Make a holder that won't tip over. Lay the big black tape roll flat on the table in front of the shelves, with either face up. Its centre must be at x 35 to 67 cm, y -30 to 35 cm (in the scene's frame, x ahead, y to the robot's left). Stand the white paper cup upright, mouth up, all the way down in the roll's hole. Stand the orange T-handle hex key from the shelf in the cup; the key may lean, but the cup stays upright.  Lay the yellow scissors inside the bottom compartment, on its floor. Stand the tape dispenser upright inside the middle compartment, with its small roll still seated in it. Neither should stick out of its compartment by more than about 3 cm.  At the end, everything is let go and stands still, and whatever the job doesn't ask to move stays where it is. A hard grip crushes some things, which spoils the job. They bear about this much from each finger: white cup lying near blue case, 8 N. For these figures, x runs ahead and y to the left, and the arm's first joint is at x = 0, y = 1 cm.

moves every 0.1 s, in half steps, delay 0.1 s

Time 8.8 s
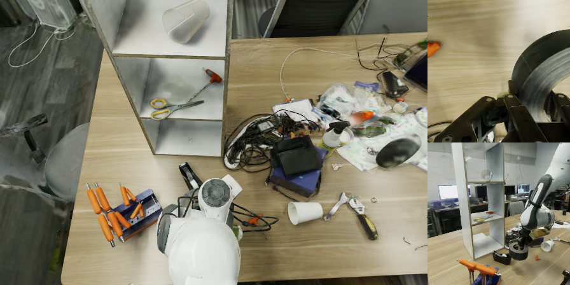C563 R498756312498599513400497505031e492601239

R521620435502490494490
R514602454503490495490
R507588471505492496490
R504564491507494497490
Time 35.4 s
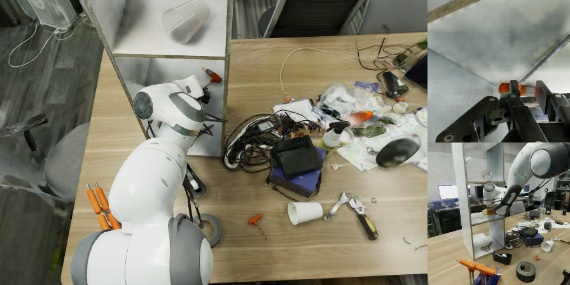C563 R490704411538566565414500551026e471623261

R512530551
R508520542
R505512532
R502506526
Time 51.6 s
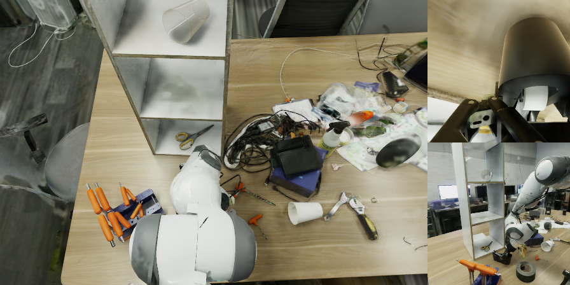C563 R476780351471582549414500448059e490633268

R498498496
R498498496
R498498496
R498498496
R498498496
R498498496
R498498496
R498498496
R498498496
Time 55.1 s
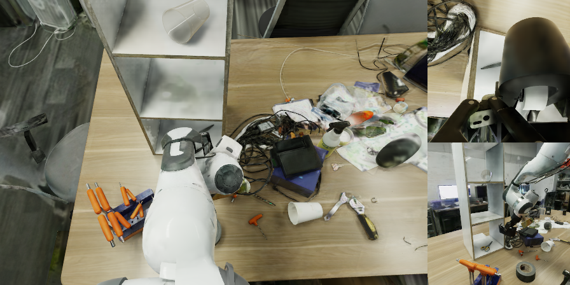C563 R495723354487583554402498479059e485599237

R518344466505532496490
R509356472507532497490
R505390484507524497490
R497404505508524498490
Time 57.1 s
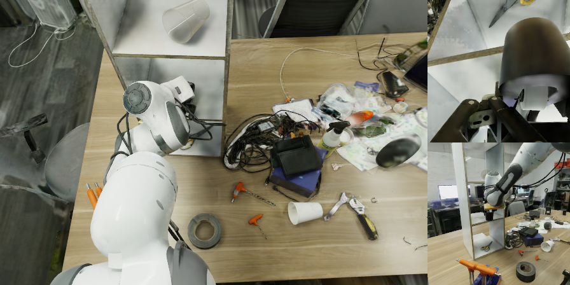C563 R473700393517584552405500532059e472608249

R512502601507496497490
R507500584504494498490
R502498566504492498490
R499496557504492498490
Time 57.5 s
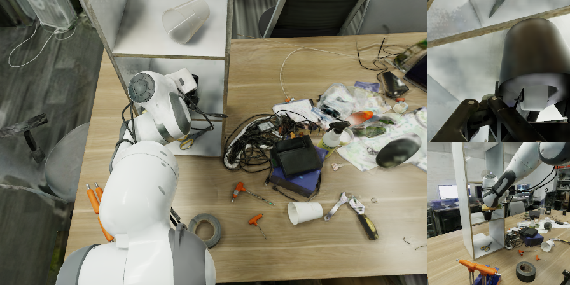C563 R475702400519583552406500534059e471614255

R498496549504492498490
R496496545503492499490
R497496544503492499490
R497496541503492499490
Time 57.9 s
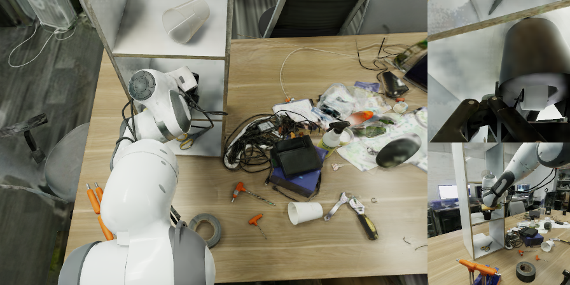C563 R475702401519583552406500534059e471615256

R497496541503492499490
R498496539504492498490
R497496537504494498490
R498496532506496499490
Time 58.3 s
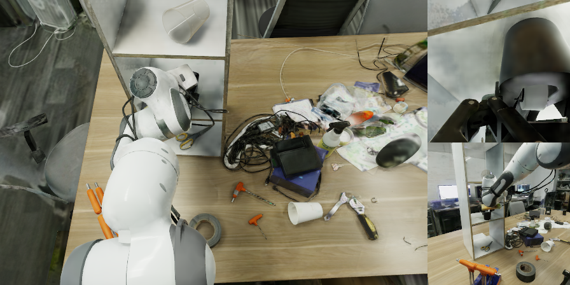C563 R474702403518583552405501532059e471616257

R498496528
R498496521
R498496513
R499496512
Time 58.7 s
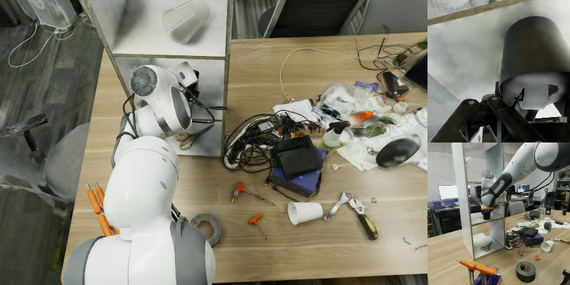C563 R474702405518583553405501531059e471618258

R498496511
R498496511
R499496509
R499496509
R500496507
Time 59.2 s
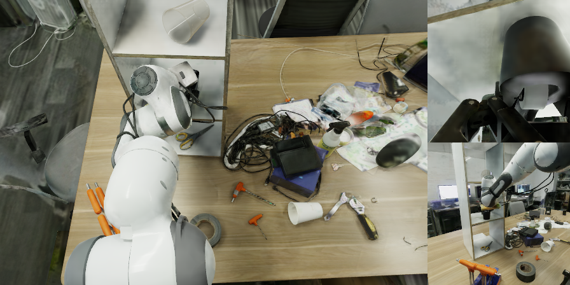C563 R474702405518583553405500531059e471618258

R498496506
R498496506
R498496506
R498496506
R498496506
R498496506
R498496506
R498496506
R498496506
R498496506502498501530
R498496506502498501530
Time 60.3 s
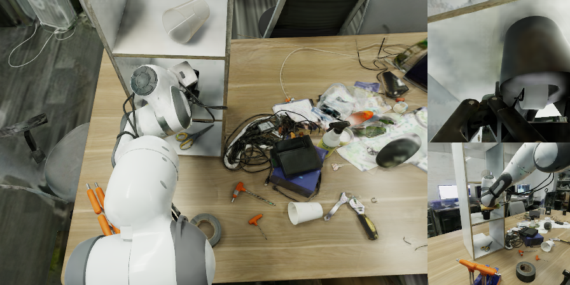C563 R474702406518583553405500531059e471618258

R498496506503498499530
R498496503501498498521
R495494497500498500512
R494492494
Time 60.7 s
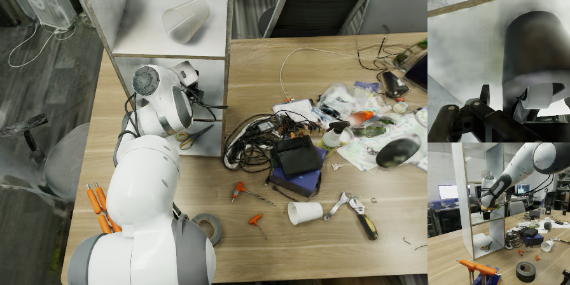C563 R475702407518582554405500531089e472619259

R496492492
R498494492
R498496492
R498496492
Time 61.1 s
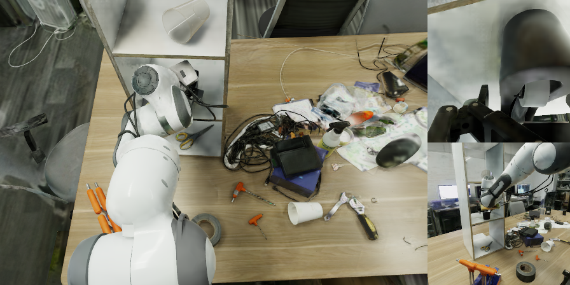C563 R474702407517582555405500530089e471619259

R498496492
R499498490
R501500491
R501502491
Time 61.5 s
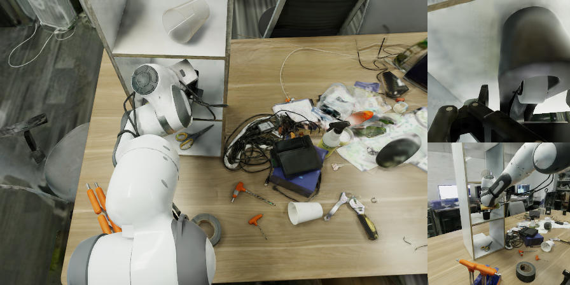C563 R474701407517582555405500530089e472619259

R501504491
R501504491
R500502493
hold
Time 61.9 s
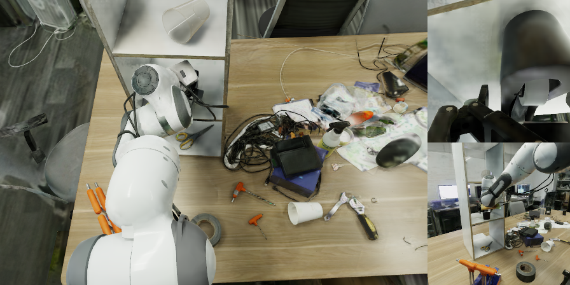C563 R474702406517582554405500530088e472618259

hold
hold
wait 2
R496500488
R490498475
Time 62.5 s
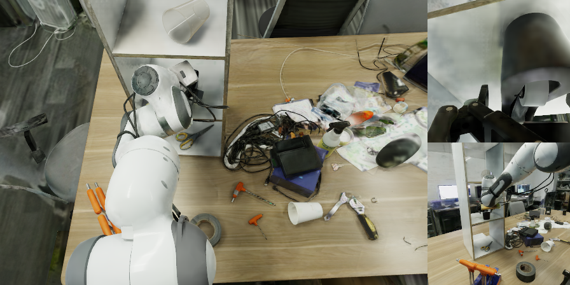C563 R474702406517582554405500530088e471617257

R481494437
R473488407
R466484377
R464480359
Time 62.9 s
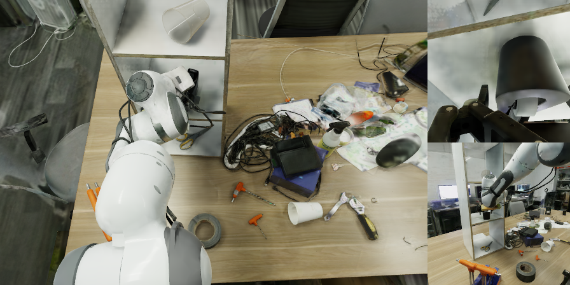C563 R470701397517583553404501529088e469611251

R471466344500510507500
R478452337500514514500
R494426331496522524500
R507406327493528532500
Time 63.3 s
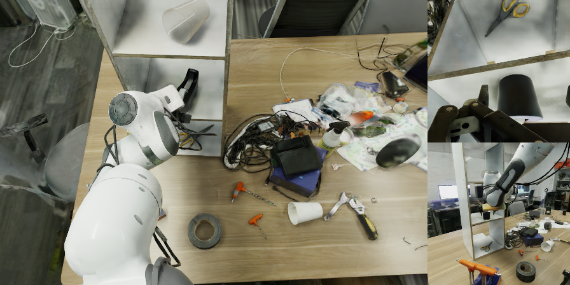C563 R465696376515585551406496533088e470599235

R518398325489532538500
R521394324487534542500
R533410335487534542500
R544428347488536540500
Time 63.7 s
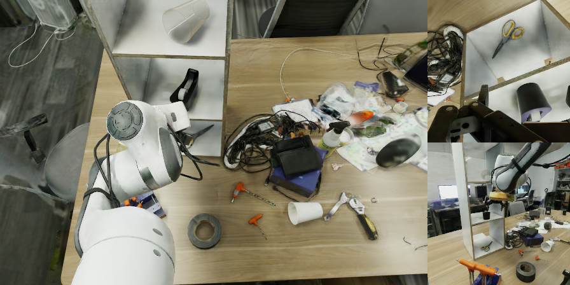C563 R468682351505590543414483547088e480589213

R572456366488536536492
R596476384491538532492
R623502404491538528494
R642518419491538525500
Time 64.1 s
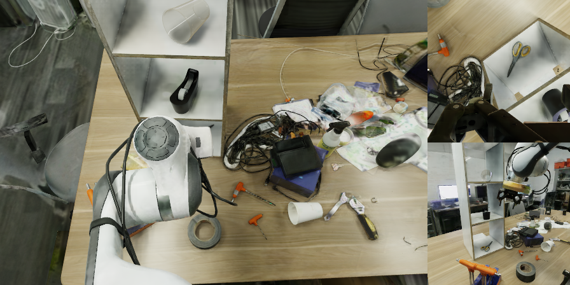C563 R479678332496593536427473562080e489587195

R655536432490536522500
R665544443491534521500
R667554455492532516500
R666562463493530514500
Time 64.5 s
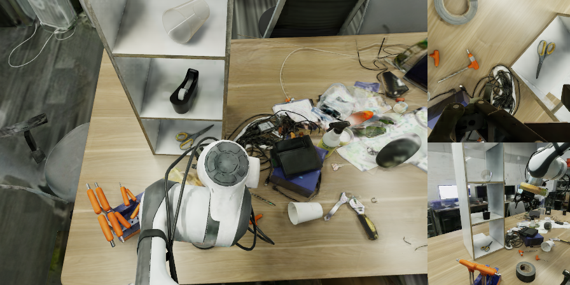C563 R502687320490594531442469575080e493588189

R662574476492528512500
R663584486493528510500
R666598499492528504500
R671608510493528500500
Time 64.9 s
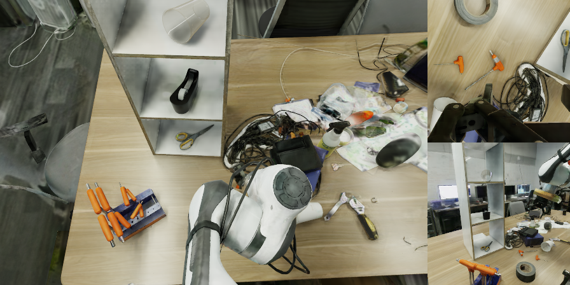C563 R522700312483594529456467583080e493588195

R675616522493528496500
R681624531494526491500
R683632535491524489500
R688640535489522488500
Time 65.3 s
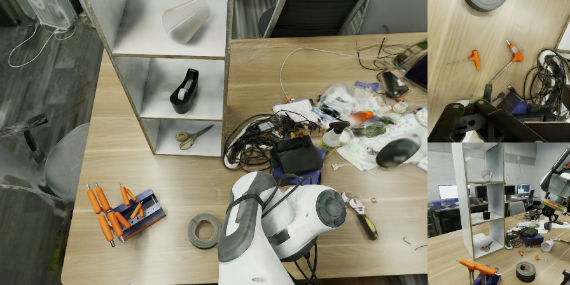C563 R540717311482593530469465588080e492591215

R686646534486522488500
R679650534487520491500
R674652534487520494500
R673654533489518498500
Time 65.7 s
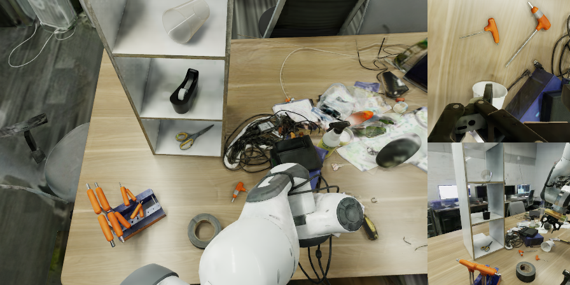C563 R562737311487595528479470593080e494603240

R664646532491518499500
R658640530493516500500
R627612529494512498500
R601586529496508499500
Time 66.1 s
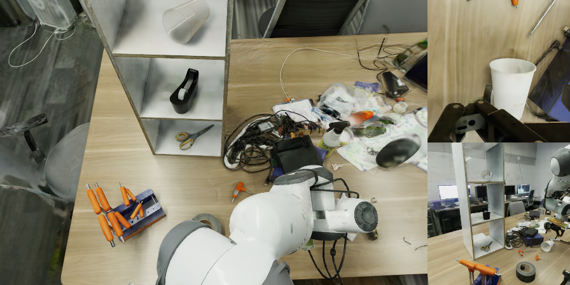C563 R581756312488596525488474596080e503618255

R569554529
R548530529
R534514525
R527508520
